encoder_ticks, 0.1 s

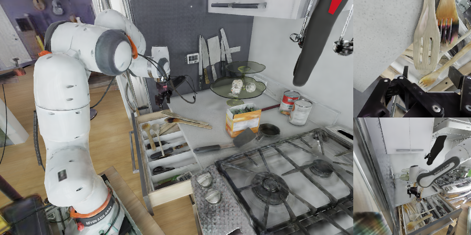R joints -11 18 39 -114 -10 129 -77, 535 280 65, -3 7 -100, -94 -34 0, 73. Camera 44 -478 590, 49 66 -57, 75 -65 -10
1928,2256,2495,755,1936,3516,1167,73

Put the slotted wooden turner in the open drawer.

1942,2279,2479,735,1917,3561,1185,73
